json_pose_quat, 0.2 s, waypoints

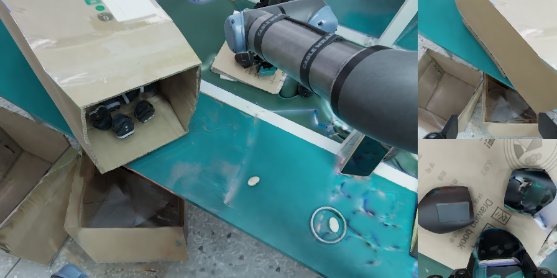R 712 -245 40, 1 0 -100, 9 -100 1, 51. L 368 361 419, 48 2 -88, 0 -100 -2, 88. Camera 97 -16 756, 47 -5 -88, -6 -100 3
{"right": {"position": [0.712, -0.245, 0.040], "rotation": [0.002, 0.999, 0.047, 0.003], "gripper": 0.051}, "left": {"position": [0.368, 0.361, 0.419], "rotation": [0.010, -0.969, 0.004, -0.246], "gripper": 0.088}}

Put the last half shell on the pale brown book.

{"right": {"position": [0.711, -0.245, 0.030], "gripper": 0.011}}
